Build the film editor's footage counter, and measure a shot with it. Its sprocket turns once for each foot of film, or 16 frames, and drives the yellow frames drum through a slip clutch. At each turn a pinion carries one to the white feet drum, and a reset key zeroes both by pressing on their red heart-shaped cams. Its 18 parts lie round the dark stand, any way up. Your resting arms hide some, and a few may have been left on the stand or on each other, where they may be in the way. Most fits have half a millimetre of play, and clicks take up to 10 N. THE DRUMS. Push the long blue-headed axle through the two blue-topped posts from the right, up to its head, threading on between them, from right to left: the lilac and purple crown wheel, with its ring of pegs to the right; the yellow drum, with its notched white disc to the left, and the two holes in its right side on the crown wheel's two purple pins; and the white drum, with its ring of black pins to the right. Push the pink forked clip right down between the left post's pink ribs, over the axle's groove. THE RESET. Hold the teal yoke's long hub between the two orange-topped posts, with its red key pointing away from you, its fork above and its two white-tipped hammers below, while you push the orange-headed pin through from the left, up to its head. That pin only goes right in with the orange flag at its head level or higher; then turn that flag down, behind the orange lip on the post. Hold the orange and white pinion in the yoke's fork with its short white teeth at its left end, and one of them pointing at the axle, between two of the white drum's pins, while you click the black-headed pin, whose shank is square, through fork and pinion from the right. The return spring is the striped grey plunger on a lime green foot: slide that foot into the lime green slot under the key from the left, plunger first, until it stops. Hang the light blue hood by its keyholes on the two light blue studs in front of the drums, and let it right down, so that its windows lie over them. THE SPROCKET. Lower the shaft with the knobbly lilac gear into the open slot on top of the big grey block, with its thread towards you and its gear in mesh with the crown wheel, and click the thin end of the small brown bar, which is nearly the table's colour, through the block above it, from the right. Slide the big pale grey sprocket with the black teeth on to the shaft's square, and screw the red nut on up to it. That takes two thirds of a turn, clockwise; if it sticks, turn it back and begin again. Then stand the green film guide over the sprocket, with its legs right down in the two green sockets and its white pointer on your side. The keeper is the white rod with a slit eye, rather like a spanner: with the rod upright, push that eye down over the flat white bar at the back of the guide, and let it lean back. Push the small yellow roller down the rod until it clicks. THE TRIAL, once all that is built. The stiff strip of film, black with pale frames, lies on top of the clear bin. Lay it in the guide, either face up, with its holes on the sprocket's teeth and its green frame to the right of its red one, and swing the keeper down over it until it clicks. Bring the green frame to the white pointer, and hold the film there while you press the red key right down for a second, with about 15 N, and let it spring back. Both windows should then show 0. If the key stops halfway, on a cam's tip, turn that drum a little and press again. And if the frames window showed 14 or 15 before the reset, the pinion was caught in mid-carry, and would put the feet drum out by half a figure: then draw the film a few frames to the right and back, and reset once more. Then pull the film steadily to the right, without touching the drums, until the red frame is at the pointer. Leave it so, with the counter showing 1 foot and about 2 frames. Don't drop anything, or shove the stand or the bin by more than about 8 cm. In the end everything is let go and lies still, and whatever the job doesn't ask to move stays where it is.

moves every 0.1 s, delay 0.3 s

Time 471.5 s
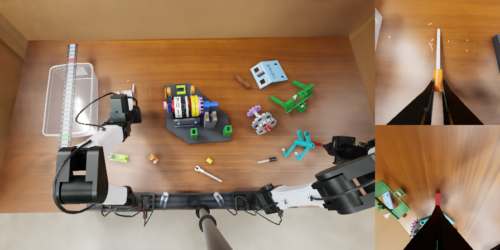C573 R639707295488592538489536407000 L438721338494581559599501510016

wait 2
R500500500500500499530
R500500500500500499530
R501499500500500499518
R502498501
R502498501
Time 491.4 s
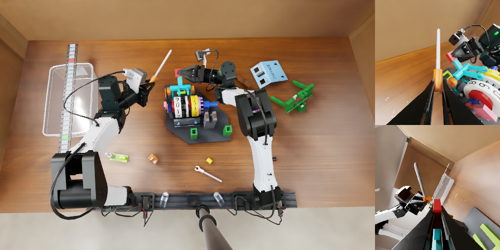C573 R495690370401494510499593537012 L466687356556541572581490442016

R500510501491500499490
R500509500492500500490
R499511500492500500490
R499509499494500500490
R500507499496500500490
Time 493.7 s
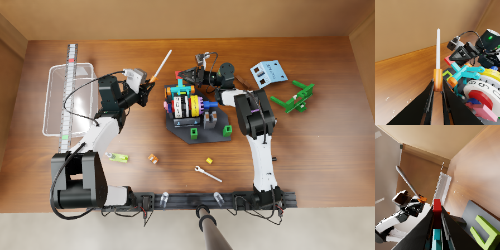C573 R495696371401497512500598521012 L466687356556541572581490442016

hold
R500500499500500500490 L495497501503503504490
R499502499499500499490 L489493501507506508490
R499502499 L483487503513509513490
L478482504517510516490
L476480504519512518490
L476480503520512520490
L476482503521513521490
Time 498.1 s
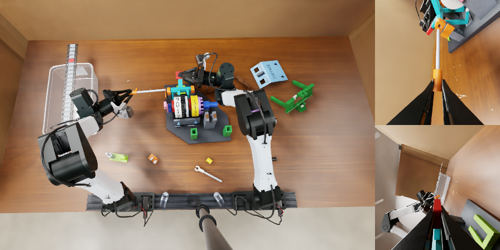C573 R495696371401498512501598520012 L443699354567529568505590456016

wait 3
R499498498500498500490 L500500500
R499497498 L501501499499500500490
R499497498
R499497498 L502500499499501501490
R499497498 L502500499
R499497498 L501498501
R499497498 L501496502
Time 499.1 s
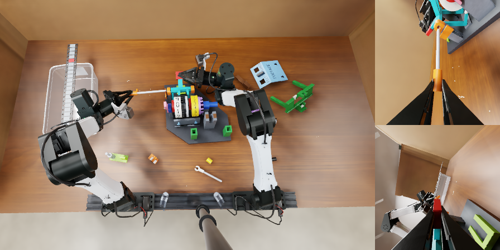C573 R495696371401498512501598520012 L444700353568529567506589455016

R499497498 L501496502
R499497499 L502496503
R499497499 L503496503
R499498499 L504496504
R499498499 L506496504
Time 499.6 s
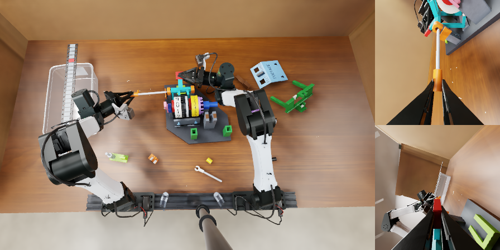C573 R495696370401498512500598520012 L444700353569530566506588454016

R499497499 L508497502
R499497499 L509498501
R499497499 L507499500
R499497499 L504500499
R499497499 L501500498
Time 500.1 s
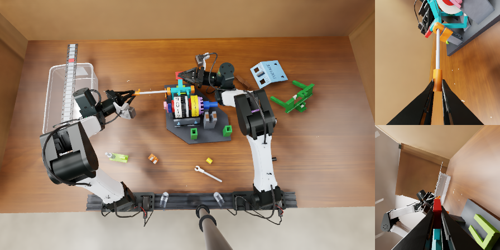C573 R495696370401498512500598520012 L446699354569529566504589455016

R499497499
R499497499
R499498499
R499497499
R500497500
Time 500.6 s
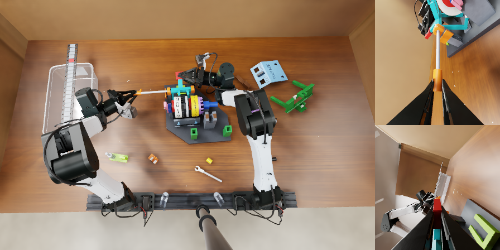C573 R495696370401498511500598521012 L447699354569530566505589455016

R500498500
R499497500
R499498500
R499498500
R500498500
R499498500 L502500501
R500498500 L504500502
R499497500 L506500502
R499498500 L506500501
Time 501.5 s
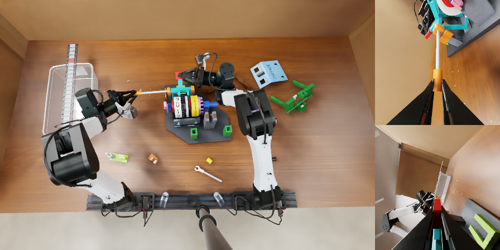C573 R495696370401498511500598521012 L447699354568530567505589455016

R500497500 L506500501
R499498500 L506500501
R499498500 L506501501
R499498500 L508501501
R499498500 L508501501
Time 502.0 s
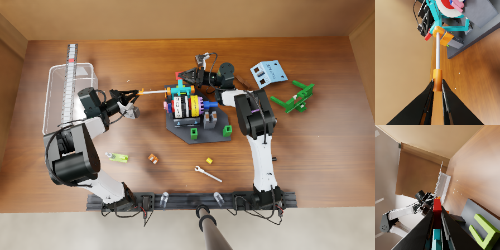C573 R495696370401498511500598521012 L450699354568530567504590456016

R499498500 L508501501
R500498500 L508501502
R499498500 L508501502
R500498500 L508500502
R500498500 L508500502
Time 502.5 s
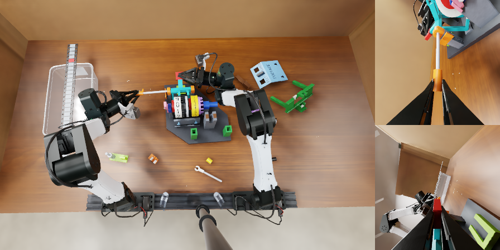C573 R495696370401498511500598521012 L450699354568530567504590456016

R500498500 L508501502
R499498500 L508500502
R499498500 L508500502
R500498500 L508500502
R500498500 L508500502
R500498500 L508500502
R500498500 L508500502
R499497500 L508500502
R500497500 L508500501
R500497500 L508500502
R499496500 L507500501
R500497499 L503500501
R500497499
R500498499
hold
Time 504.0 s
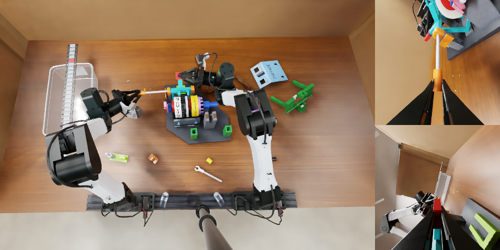C573 R495696370401498511500598520012 L452699354568530567504589455016

R500498500
R500499501
R500499501
R500498502
R501497502
R501497502
R502497502
R502497502
R502497502
R502497502
R501497502
R501497502
R502497502
R501497501
R501497501
R501498502
R501498501
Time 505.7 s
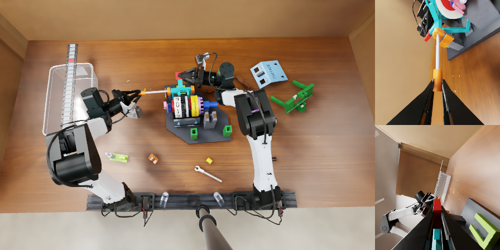C573 R495696370401498511500598520012 L452699354568531567504589455016

R501498501
R501499501
R501499501
R501499501
R501499501
R501499501
R501499501
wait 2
R501499501 L501499500
L502499501502500500490
L503499501
L504499500502500500490
L503500499
L503500499501499499490
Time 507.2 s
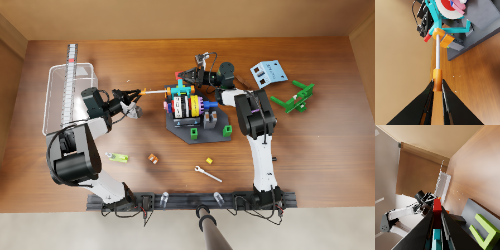C573 R495696370401498510500598520012 L452699355569529567503590457016

L503500499
L503501498500498499490
L504501498
L505501498500498498490
L506501499
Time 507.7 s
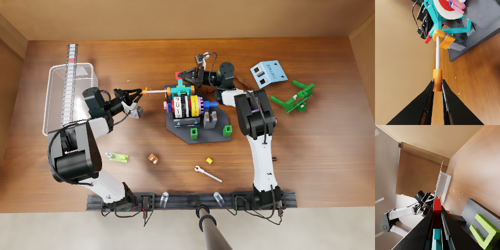C573 R495696370401498510500598520012 L453699355569528567502592460016

L507501499499498498490
L508501499
L508501499499498498490
L508501499500498498490
L508501499
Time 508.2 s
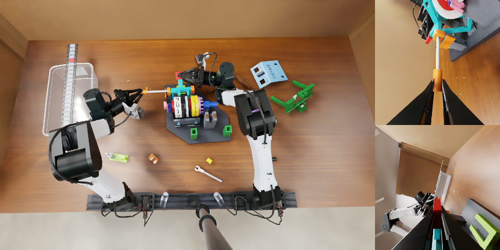C573 R495696370401498510500598520012 L454699355569525568502593463016

L509501499499498498490
L508500499
L508500499499498499490
L508500499500499499490
L508500499
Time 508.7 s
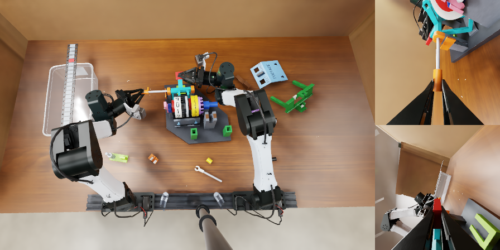C573 R495696370401498510500598520012 L455699355569523569502594466016

L509500499500499499490
L509500499501499499490
L510500499
L511500499500499499490
L511500499
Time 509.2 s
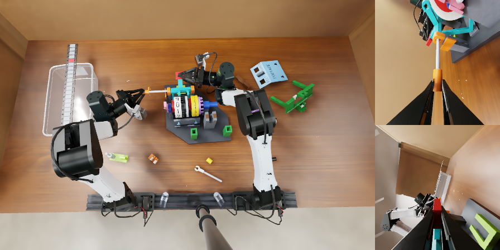C573 R495696370401498510500598520012 L456698355568521570502595469016

L512500500500499499490
L512500500501499499490
L512500500
L513500500501499499490
L514500500
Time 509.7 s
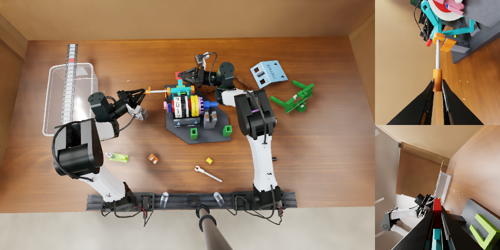C573 R495696370401498510500598520012 L457698355568520570502596471016

L514500500501499499490
L514499500
L513499500501499499490
L513499500
L513499500501500500490
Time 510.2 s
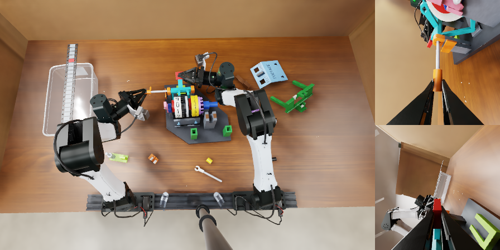C573 R495696370401498510500598520012 L458698355568517571502597475016

L513499500501500500490
L514499500502500500490
L515499500
L516499500502500500490
L516499501502500500490
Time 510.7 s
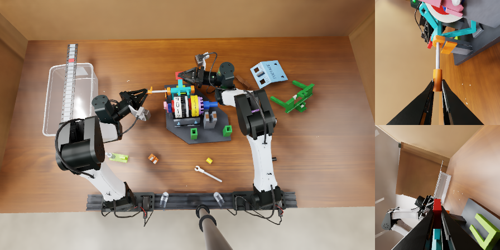C573 R495696370401498510500598520012 L459698355568516572502597477016

L517499501503500500490
L517499501
L518499501502500500490
L518499501
L519499501502500500490
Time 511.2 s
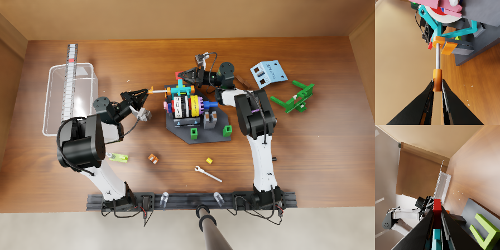C573 R495696370401498510500598520012 L460698355568513573502598481016

L519499501503500500490
L518499501
L517499500503500500490
L517499500
L517499500502500500490
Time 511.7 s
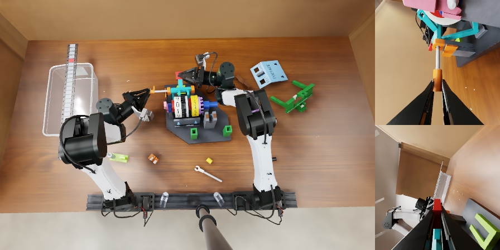C573 R495696370401498510500598520012 L462698355567510573502599484016

L516499500502500500490
L517499500
L519500500
L518500500
L515500500
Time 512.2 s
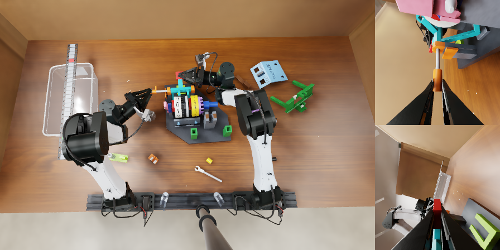C573 R495696370401498510500598520012 L463698355567508573502599487016

L505500500
L502500499
L502500499
hold
hold
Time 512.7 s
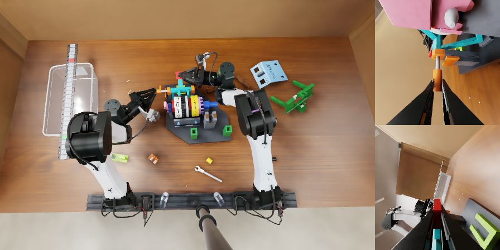C573 R495696370401498510500598520012 L468698355568508573501599488016

hold
hold
hold
hold
hold
L501500500
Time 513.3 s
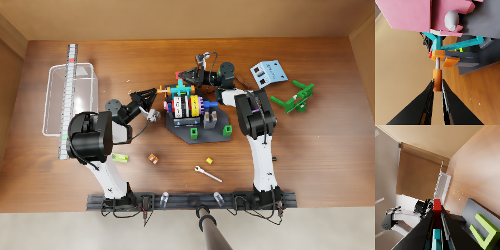C573 R495696370401498510500598520012 L468698355568508573501599488016

L503500500
L506500500501500500490
L507500500
L508500500
L508501500
L506501499
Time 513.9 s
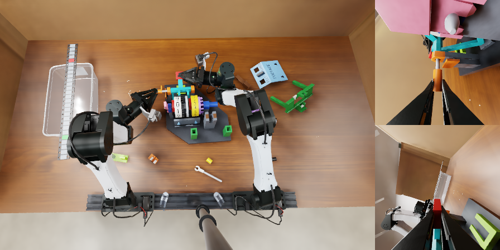C573 R495696370401498510500598520012 L470698355567507573502599489016

L505501499
L505501499
L504501500
L504501499
L504501500
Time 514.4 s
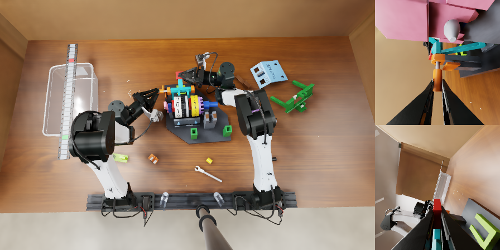C573 R495696370401498510500598520012 L471698355567507574502599489016

L504501500
L504501500
L504501499
L504501499
L504501500
L504501500
L504501499
L505501500
R500499500 L505500500
R500499499 L506501500500500500490
R500500499 L506501500
L507501500
R500501499 L508501499
R499502499 L508501499
R499502500 L508501499
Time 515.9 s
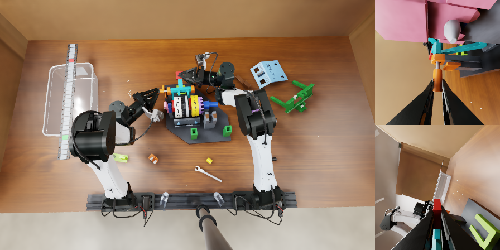C573 R495696370401498511500598521012 L471698355566507575501599490016

L508501499
R499501501 L508501499
R499500500 L507501499
L507501499
L508501499
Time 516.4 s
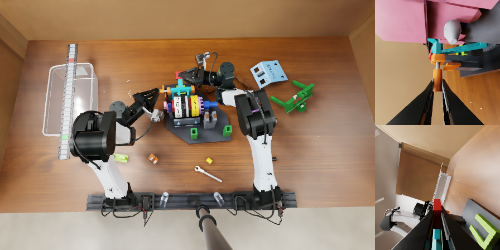C573 R495696370401498511500598520012 L471698356565507576501599490016

L508501499
L507501499
L507501499
L507501499
L508501499
L508501499
L507501499
L507501499
L508501499
L508501499
L507501499
L507501499
L507501499
L508501499
L510501497500504499490
L512500495500506499490
L514500494499507499490
L515500493499508499490
L515500493499508499490
L515500493499508499490
L515500493499508499490
L515500493499508499490
L515500493499508499490
L515500493499508499490
L515500493499508499490
L515500493499508499490
L515500493499508499490
L515500493499508499490
L515500493499508499490
L515500493499508499490
L515500493499508499490
L515500493499508499490
L515500493499508499490
R500500500500500500516 L512500494499507499490
R500500500500500500516 L509500495499506499490
R501501500500501500512 L509500495499506499490
R504507500 L505500495499505499490
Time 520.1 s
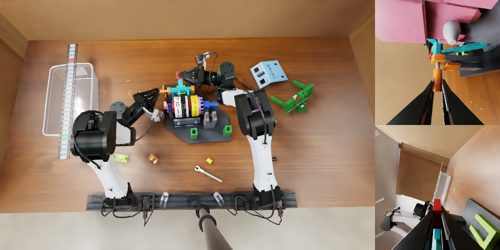C573 R495696370401498510500598520014 L471698356565506576501600490016

R514509499 L504499495499505499490
R521509497500501499500 L504499495499505499490
R522508497 L504499495499505499490
R524509498 L504499494499505499490
R525508500 L504499494499505499490
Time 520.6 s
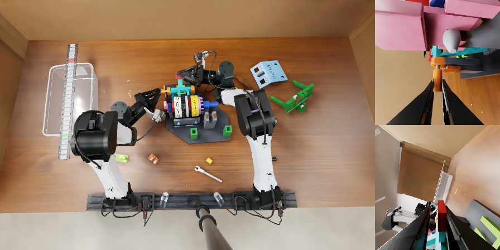C573 R494694370400497509499598522026 L472698355565506575502600490016

R523508500498502499500 L505499493499505499490
R522508501498503499500 L505499493500505499490
R518508501498503500500 L504499493500505499490
R514508501498503500500 L504501493499505499490
R512508502497503499500 L504502494499505499490
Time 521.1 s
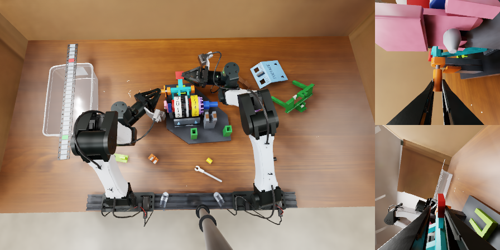C573 R499694369400497507499597522026 L472698355565506575502599490016

R512508503498502499500 L504502495499505499490
R512508503498502499500 L504503496499505499490
R512508503498502499500 L504502497499505499490
R510507502498503499500 L504501497499505499490
R505506501 L503500497499504500490
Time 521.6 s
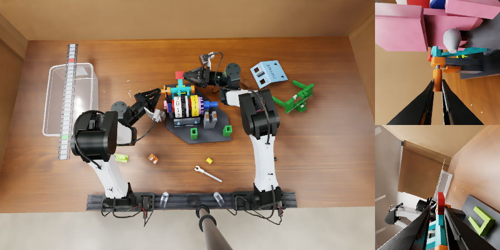C573 R500694368400497508499597522026 L472698355566506575502599490016

R500504500 L503499497500504500490
R499502501 L502499496500503500490
L502499495
L502500495
L502500495
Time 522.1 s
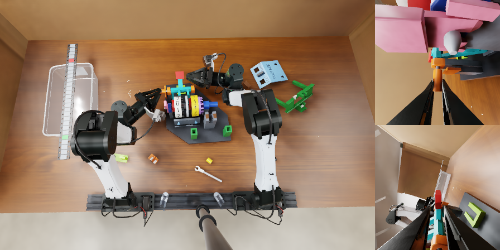C573 R503696369400498509500598520026 L473698355567507574502599489016

L502500495
L502500495
L502500495
L502500496
L502500496
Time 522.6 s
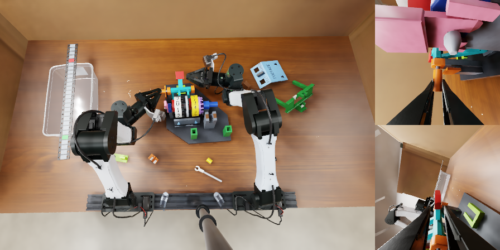C573 R503696369401498510500598521026 L473698355567507574502599489016

L502500496
L502500496
L502500496
L502500496
L502500496
L502500496
L503500497
L505500497500501500490
L506500498
L507500499
L508500499500500500490
L509500500
L509500500
L508500500
L508500499
L508500499
L507500499
L507500499
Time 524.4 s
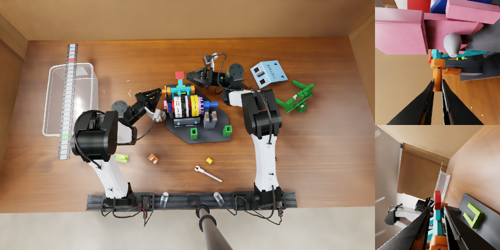C573 R503696369401498510500598521026 L474698355567507574502599490016

L507500499
L507500499
L506500499
L506500499
L506500499
L506500499
L506500499
L506500499
L509500499499502500490
L512500498499505500490
L511499498500504500490
L509498498500503500490
L508499497
L508499496
L508500496
L508501497
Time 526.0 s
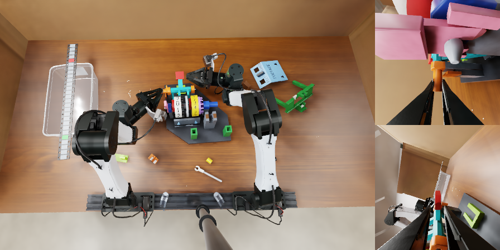C573 R503696369401498510500598521026 L474698356568507573502599489016

L508502498
L508502498
L507502499
L507501500
L507500500
L506499500
L506499499
L506499499
L506499499
L506499499
L506500499
L506499499
L506500499
L506500499
L506500499
L506499499
L506499499
L506500499
L506499499
L506500499
L506499499
L506501499498503500490
L505503499496503499490
L505503499495503499490
L505503499494503499490
L505502499494503499490
L505501499495502499490
L505502499495502499490
L505502499494502499490
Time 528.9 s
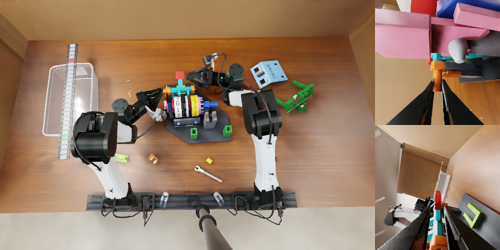C573 R503696369401498510500598521026 L474698356569510572502599484016

L505502499494502499490
L505502499494502499490
L505502499494502499490
L505501499495502499490
L505501499495502499490
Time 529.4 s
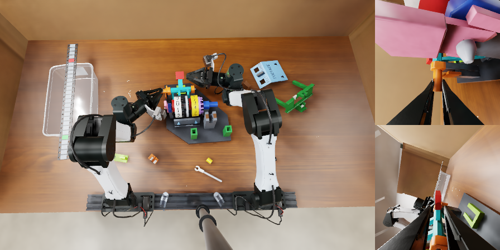C573 R503696369401498510500598521026 L474698356569514571503598478016

L505502499494502499490
L505501499494502499490
L505501499495502499490
L505501499495502499490
L505502499494502499490
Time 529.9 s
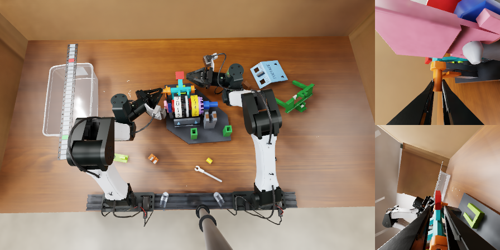C573 R503696369401498510500598521026 L474699356569518570503596472016

L505501499494502499490
L505501499494502499490
L505501499495502499490
L505501499495502499490
L505501499495501499490
